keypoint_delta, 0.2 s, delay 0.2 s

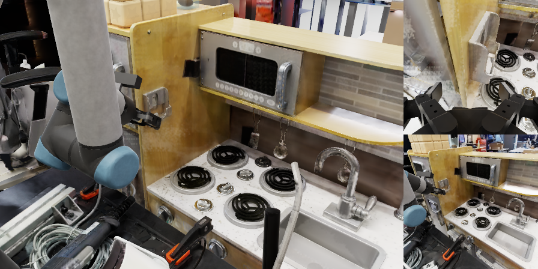R -155 442 855, 29 64 71, 92 0 -38, 85. Camera 656, 0 49 87, 100 0 0

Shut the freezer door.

R504502505497500502504501495
